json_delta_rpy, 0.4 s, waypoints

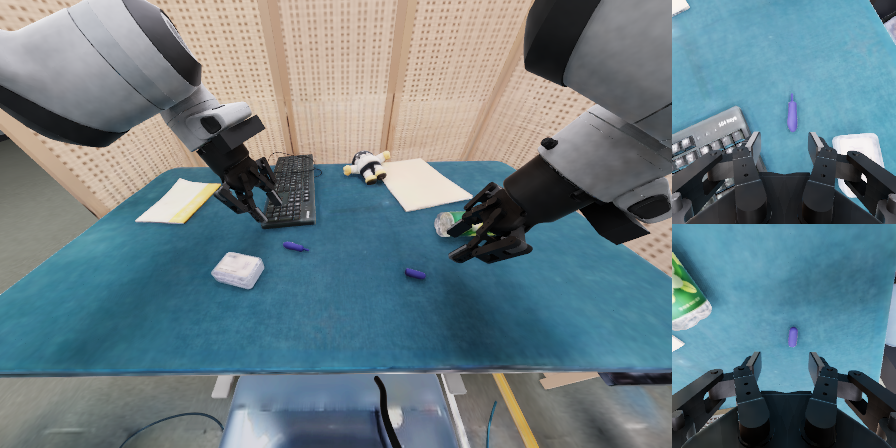R 373 -186 112, 13 40 -91, -97 24 -4, 50. L 455 182 108, -7 -42 -91, -97 25 -4, 50. Camera 124 -1 371, 73 8 -67, 8 -100 -2

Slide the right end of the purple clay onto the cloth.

{"right": {"position": {"x": -10.0, "y": -3.2, "z": -0.6}, "rotation": {"roll": 0.9, "pitch": 1.8, "yaw": 0.1}}, "left": {"position": {"x": -10.6, "y": 4.0, "z": 2.6}, "rotation": {"roll": 0.6, "pitch": 2.1, "yaw": 0.5}}}
